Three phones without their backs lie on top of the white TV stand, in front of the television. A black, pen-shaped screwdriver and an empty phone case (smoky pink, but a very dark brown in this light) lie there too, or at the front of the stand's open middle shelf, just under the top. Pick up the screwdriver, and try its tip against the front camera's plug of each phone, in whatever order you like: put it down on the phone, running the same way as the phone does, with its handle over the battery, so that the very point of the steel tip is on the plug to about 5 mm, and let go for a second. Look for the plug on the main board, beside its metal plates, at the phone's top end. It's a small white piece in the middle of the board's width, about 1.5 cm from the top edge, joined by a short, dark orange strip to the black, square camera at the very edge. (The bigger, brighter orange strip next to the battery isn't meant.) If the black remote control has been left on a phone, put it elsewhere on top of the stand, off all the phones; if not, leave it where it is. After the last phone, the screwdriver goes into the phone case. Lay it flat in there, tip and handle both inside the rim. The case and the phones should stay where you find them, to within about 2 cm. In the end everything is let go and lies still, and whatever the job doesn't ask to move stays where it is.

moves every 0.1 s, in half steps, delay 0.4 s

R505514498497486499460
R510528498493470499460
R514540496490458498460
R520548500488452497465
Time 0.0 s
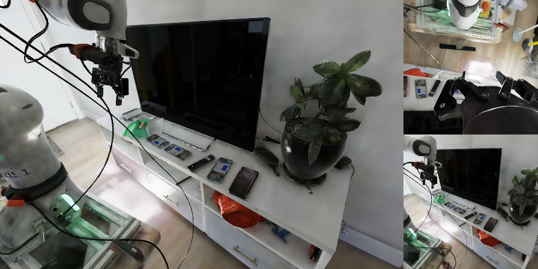C532 R410563411467594488413475543087e378454321

R521552504487448495474
R522552505487448495484
R523552507487446495493
R523550507489446494500
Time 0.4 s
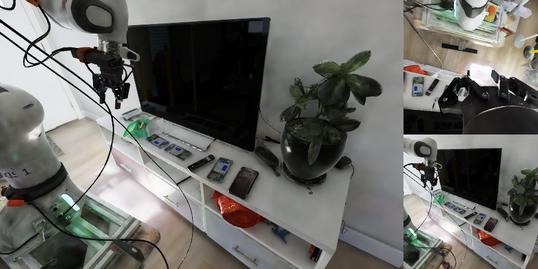C532 R411566409469593482409476533060e379454324

R523550507489446494500
R521550508490448493500
R521552508490448493500
R521552508490448492500
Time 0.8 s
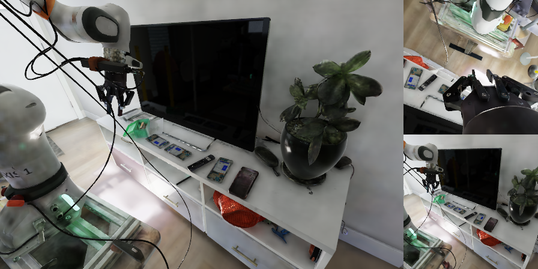C532 R413574409477592469403480510038e384452334

R521554508490446492500
R519554509491446491500
R518556510492446493500
R517558508492448493500
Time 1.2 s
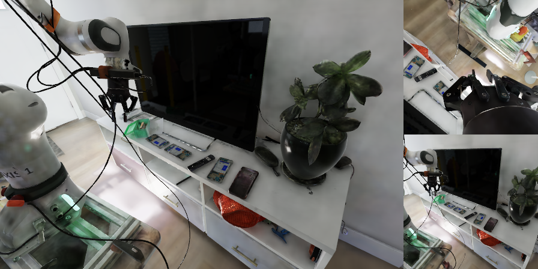C532 R415582409490591460402483486038e387451342

R515560504492448493500
R514562502494448492500
R514562502494446492500
R514562502494446492500
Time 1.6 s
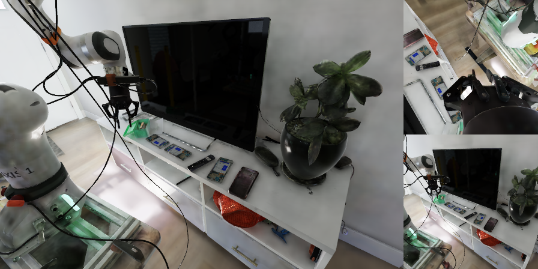C532 R418590410505589455408486462038e389452351

R513562505494448492500
R511564506496448491500
R512566508496448491500
R510568507498450490500
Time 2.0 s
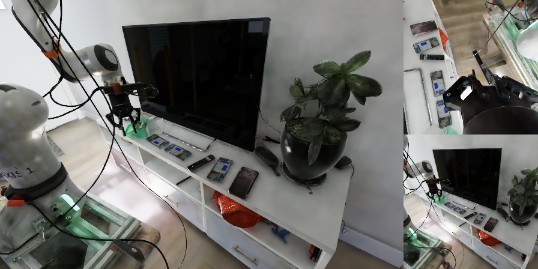C532 R420599411521587456420489441038e390453359

R508570507500452489500
R507572510500454489500
R507574510500454489500
R509576511502454490500
